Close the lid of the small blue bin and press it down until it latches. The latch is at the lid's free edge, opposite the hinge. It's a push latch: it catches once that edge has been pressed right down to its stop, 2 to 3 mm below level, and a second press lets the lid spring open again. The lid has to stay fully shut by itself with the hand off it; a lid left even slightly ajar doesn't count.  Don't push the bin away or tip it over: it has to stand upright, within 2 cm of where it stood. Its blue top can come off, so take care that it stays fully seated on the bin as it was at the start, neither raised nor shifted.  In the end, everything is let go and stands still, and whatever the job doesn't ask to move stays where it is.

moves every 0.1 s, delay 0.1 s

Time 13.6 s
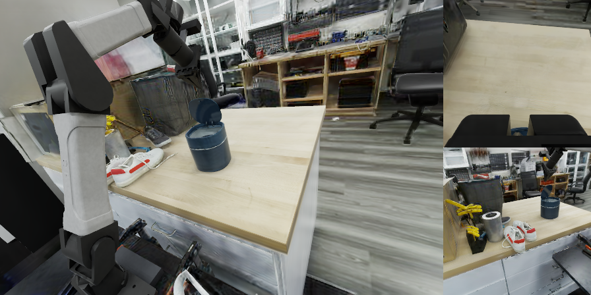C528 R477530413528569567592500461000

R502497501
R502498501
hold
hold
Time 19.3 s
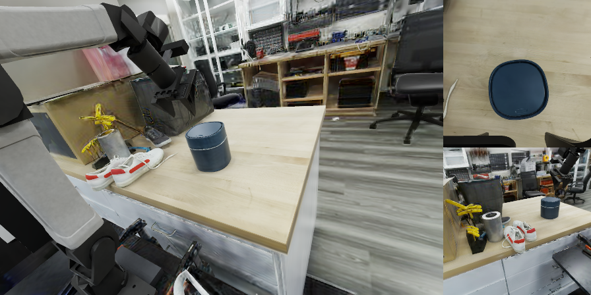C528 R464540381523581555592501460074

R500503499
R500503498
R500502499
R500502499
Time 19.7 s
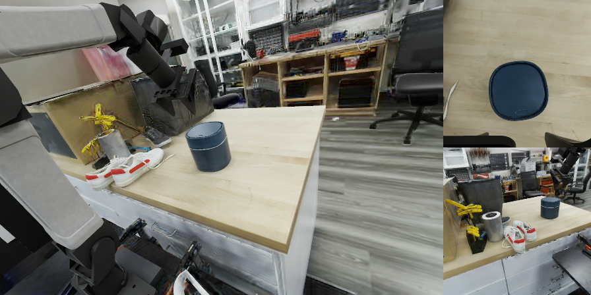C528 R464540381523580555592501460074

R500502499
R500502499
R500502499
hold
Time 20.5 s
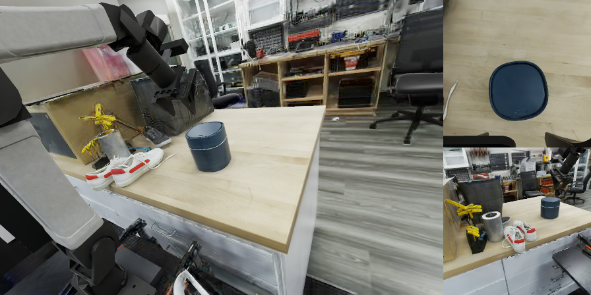C528 R464540381523580555592501461074

hold
hold
hold
hold
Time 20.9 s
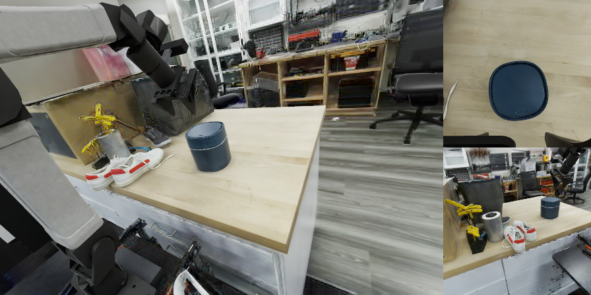C528 R464540381523580555592501461074

done
